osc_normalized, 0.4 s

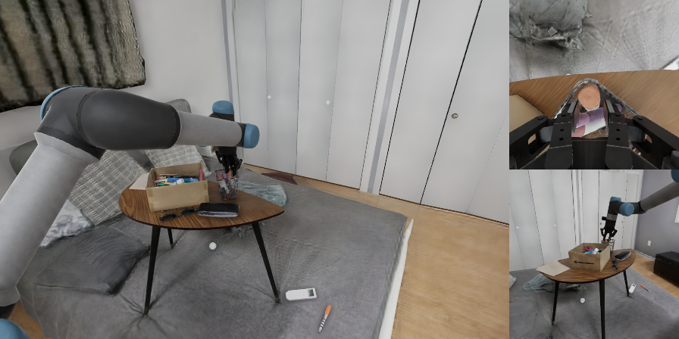R 836 -142 114, 24 3 -97, -51 -85 -15, 30. Camera -145 -395 572, 90 14 -41, 14 -99 -2

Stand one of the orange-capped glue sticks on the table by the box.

[0.007, 0.002, -0.021, -0.013, 0.013, 0.000, 0.29]
